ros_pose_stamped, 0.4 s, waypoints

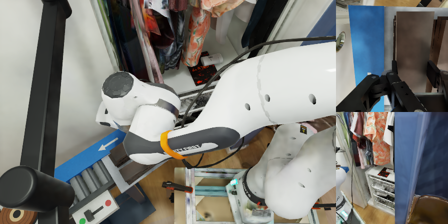R 435 -124 230, 1 -1 -100, -62 78 -1, 45. Camera 322 146 968, 1 -45 -89, -100 -2 0
pose: {position: {x: 0.4353, y: -0.1243, z: 0.2303}, orientation: {x: -0.329, y: 0.944, z: -0.006, w: 0.002}}
gripper: {position: 0.0452}

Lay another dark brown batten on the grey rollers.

pose: {position: {x: 0.4387, y: -0.1243, z: 0.2435}, orientation: {x: -0.330, y: 0.944, z: -0.002, w: 0.000}}
gripper: {position: 0.0052}
